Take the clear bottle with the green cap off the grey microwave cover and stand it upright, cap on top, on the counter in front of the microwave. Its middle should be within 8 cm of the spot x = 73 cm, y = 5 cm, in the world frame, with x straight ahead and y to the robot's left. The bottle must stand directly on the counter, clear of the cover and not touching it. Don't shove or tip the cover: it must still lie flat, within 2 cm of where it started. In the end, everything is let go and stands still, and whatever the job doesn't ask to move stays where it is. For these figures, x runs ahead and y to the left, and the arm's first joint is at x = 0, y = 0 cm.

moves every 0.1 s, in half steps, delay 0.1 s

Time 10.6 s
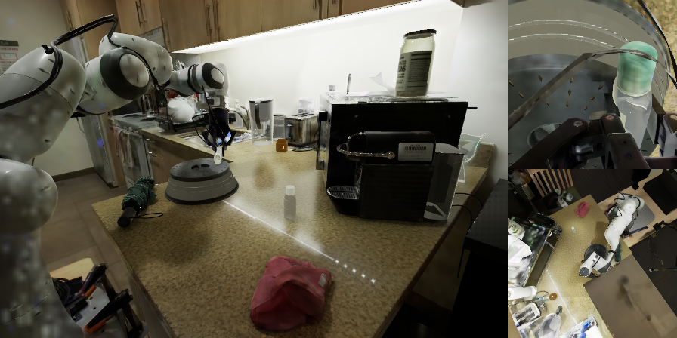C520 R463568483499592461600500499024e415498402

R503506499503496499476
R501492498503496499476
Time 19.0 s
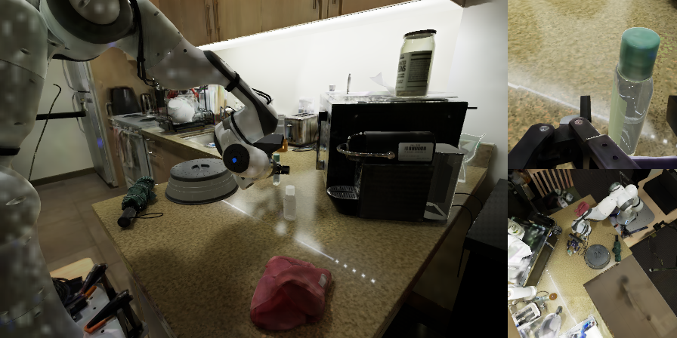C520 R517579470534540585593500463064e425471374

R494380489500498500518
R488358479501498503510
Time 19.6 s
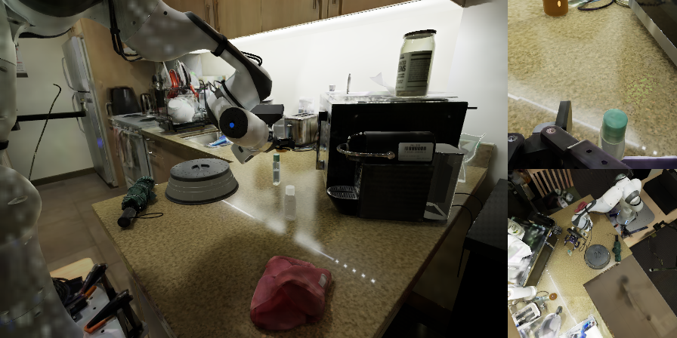C520 R517555466535540585593498463088e419462363

R484480491
R490494498
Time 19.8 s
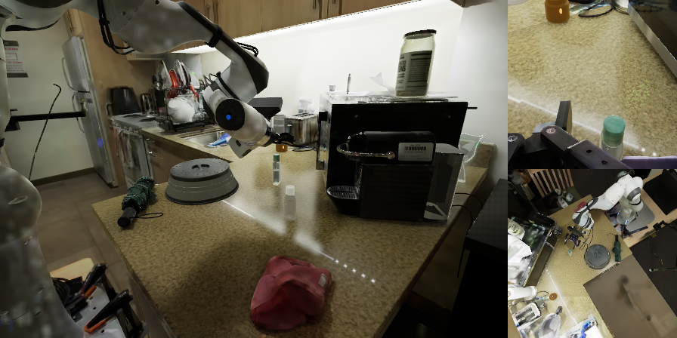C520 R516551465535539585593498463088e417461360

R492496503
R496494505
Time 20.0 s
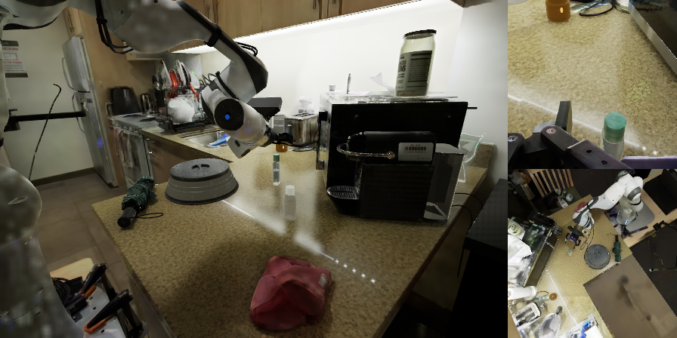C520 R516551464535540585593499463088e417460359

R497490505
R500490504
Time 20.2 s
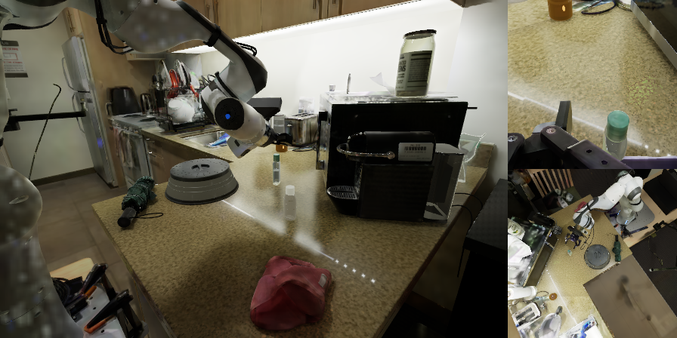C520 R515552464534540585593500463088e416460359

R501492503
R502494501
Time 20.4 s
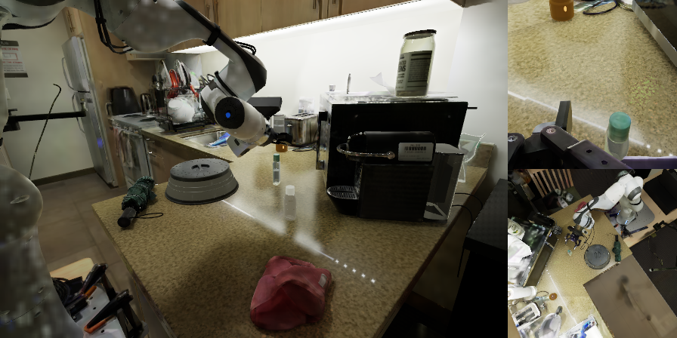C520 R515551464533540585593500464088e416460359

hold
hold
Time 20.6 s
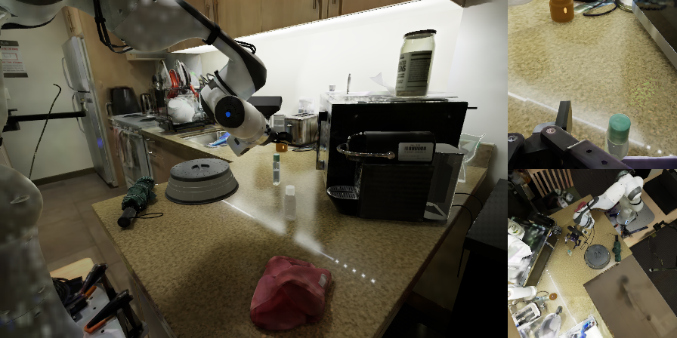C520 R515550464533540585593500463088e416460359

hold
hold
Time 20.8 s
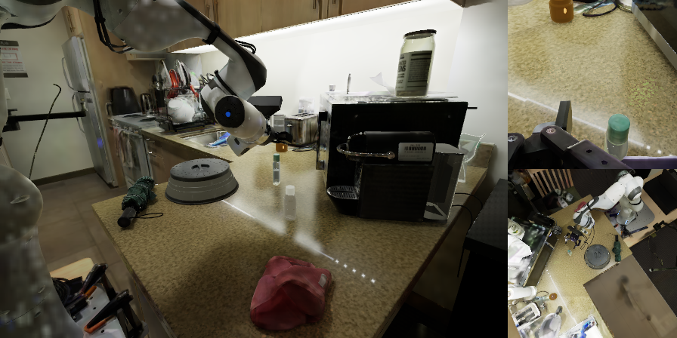C520 R515550464533540585593500463088e416460359

hold
hold
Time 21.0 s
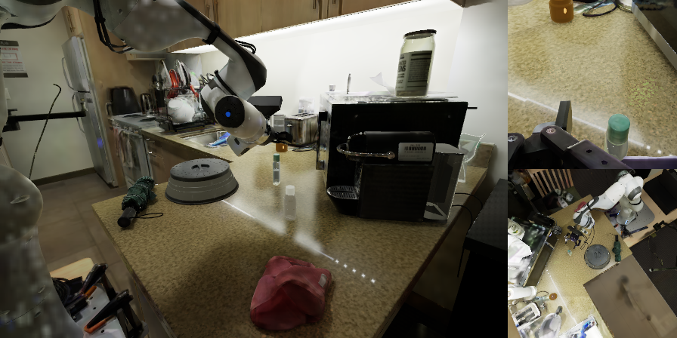C520 R515550464533540585593500463088e416460359

hold
hold
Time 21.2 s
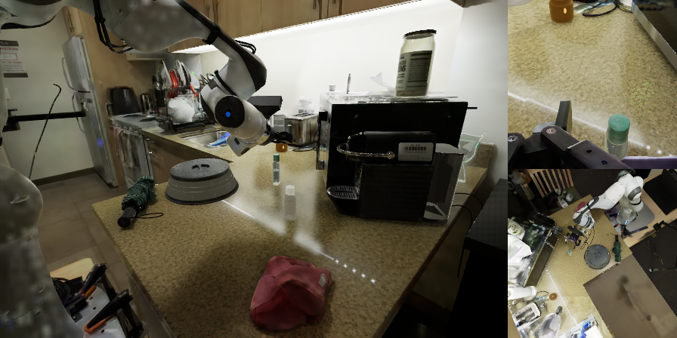C520 R515550464533540585593500463088e416460359

hold
hold
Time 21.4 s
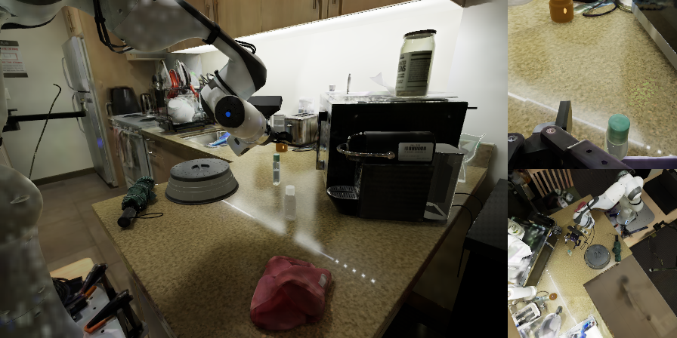C520 R515550464533540585593500463088e416460359

hold
hold
